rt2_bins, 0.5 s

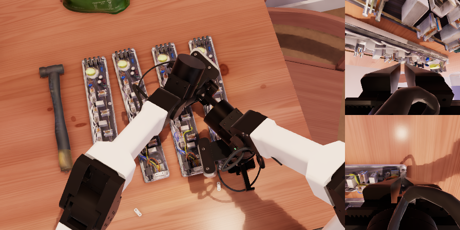R 239 -169 35, 0 0 -100, -100 4 0, 6. L 439 -163 43, 37 -60 -71, 85 52 0, 7. Camera 29 30 1113, 31 -7 -95, -23 -97 0

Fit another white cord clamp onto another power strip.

0 128 129 130 129 128 128 194 128 127 145 128 132 136 236
